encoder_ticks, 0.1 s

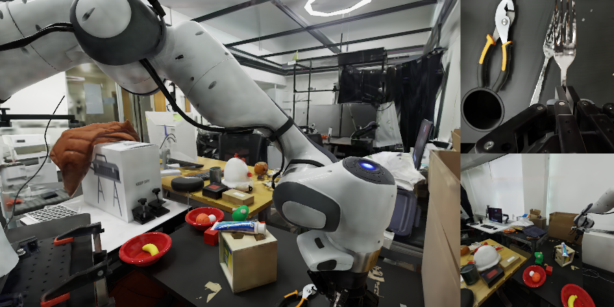R joints -20 65 -16 -79 48 138 99, 613 -355 102, 20 19 -96, 27 -95 -14, 7. Camera 205 -571 519, 55 82 -19, 83 -56 -2
1817,2790,1861,1148,2592,3623,3174,7

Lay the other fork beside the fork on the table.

1771,2885,1878,1265,2632,3602,3269,0
